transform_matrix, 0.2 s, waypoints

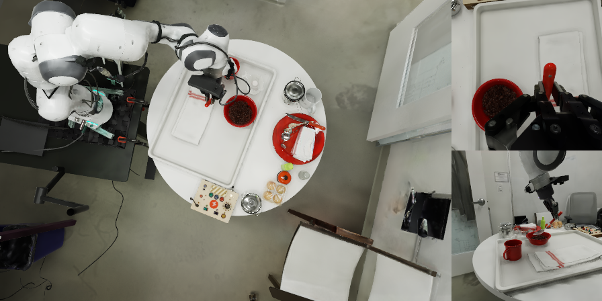R 549 90 203, -6 -45 -89, -96 28 -8, 15. Camera 675 -247 1351, -2 11 -99, 99 15 0
matrix: -0.281 -0.958 -0.059 0.549 -0.850 0.277 -0.448 0.090 0.445 -0.075 -0.892 0.203; gripper: 0.015

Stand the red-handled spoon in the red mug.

matrix: -0.245 -0.967 -0.074 0.568 -0.821 0.247 -0.514 0.130 0.516 -0.065 -0.854 0.208; gripper: 0.000
